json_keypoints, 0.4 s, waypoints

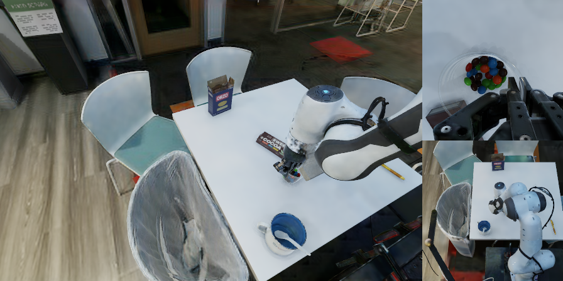R 513 152 63, -1 -6 -100, 0 100 -6, 9. Camera 286 562 672, 59 -29 -76, -43 -90 2
{"arm": {"points": [514.1, 159.2, 183.1, 513.0, 137.5, 64.2, 513.1, 166.0, 62.4]}}

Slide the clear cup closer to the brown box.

{"arm": {"points": [512.9, 138.5, 190.6, 512.7, 132.9, 69.9, 512.4, 161.4, 71.9]}}
